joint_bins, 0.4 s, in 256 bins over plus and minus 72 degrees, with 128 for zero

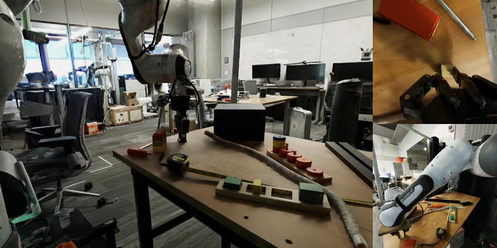R joints 27 41 5 -91 -4 133 58, 600 361 13, 0 0 -100, 41 91 0, 26. Camera 61 -304 257, 63 75 -21, 76 -65 -3

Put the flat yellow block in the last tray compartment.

128 125 128 128 128 126 128 0
